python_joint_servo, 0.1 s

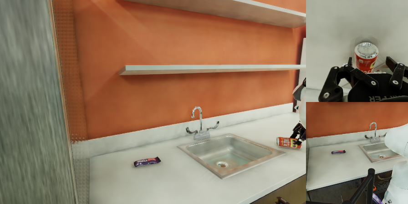R joints -72 56 14 -72 14 120 -113, 410 -598 151, 31 28 -91, -63 77 2, 84. Camera -57 449 541, 92 -36 -14, -37 -93 -5
arm.servo_j([-1.263, 0.978, 0.245, -1.255, 0.253, 2.086, -1.970])
arm.gripper.move(0.084)

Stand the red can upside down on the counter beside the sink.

arm.servo_j([-1.259, 1.023, 0.246, -1.211, 0.256, 2.096, -1.969])
